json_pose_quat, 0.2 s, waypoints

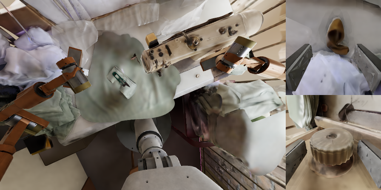R 438 -370 118, 38 -54 -75, -26 72 -64, 52. L 393 355 70, 9 34 -94, -97 24 -1, 44. Camera 276 73 680, -4 -7 -100, -6 -100 8
{"right": {"position": [0.438, -0.370, 0.118], "rotation": [0.138, -0.190, 0.917, -0.322], "gripper": 0.052}, "left": {"position": [0.393, 0.355, 0.070], "rotation": [0.145, -0.607, 0.774, 0.107], "gripper": 0.044}}

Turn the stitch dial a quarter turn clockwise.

{"right": {"position": [0.437, -0.366, 0.116], "rotation": [0.147, -0.192, 0.885, -0.399], "gripper": 0.051}, "left": {"position": [0.393, 0.355, 0.071]}}
